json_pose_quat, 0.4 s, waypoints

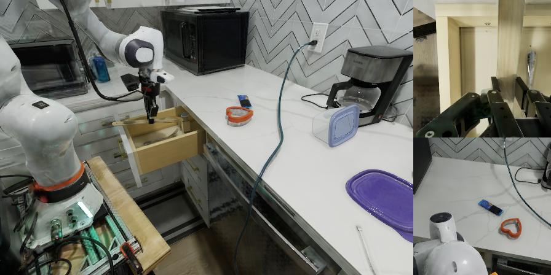R 358 131 -17, -19 3 -98, 25 97 -2, 23. Camera 29 -605 418, 54 62 -57, 74 -67 -2
{"arm": {"position": [0.358, 0.131, -0.017], "rotation": [0.097, -0.126, -0.987, -0.002], "gripper": 0.023}}

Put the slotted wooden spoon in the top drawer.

{"arm": {"position": [0.430, 0.121, -0.082], "rotation": [0.137, -0.120, -0.983, -0.017], "gripper": 0.000}}
